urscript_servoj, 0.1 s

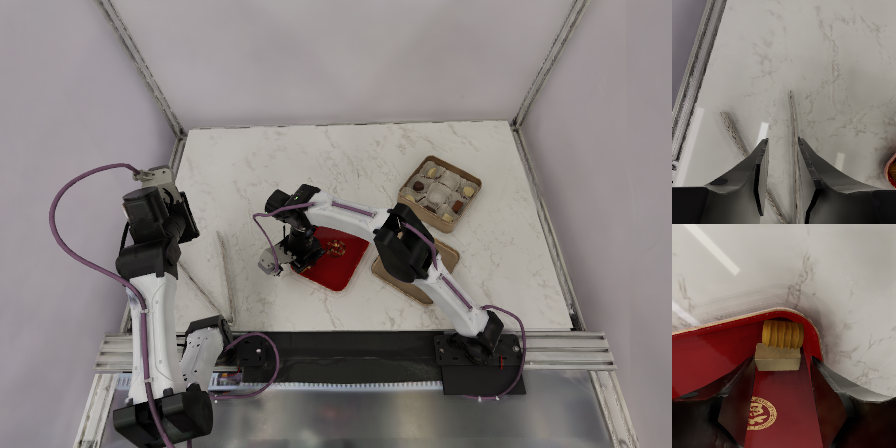R joints 57 140 121 -68 -18 -81, 238 118 30, -25 23 -94, 65 76 2, 46. L joints 15 45 52 -43 -1 0, 237 365 234, 79 21 -58, 26 -97 0, 23. Camera -190 -5 945, 50 4 -86, 0 -100 -4
servoj([0.9992, 2.4349, 2.1129, -1.1835, -0.3165, -1.4086]) # right
rq_move(121) # right
servoj([0.2573, 0.7845, 0.9112, -0.7452, -0.0093, -0.0013]) # left
rq_move(187) # left

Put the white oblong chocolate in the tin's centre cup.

servoj([0.9990, 2.4264, 2.0906, -1.1788, -0.3153, -1.4092]) # right
rq_move(119) # right
rq_move(186) # left
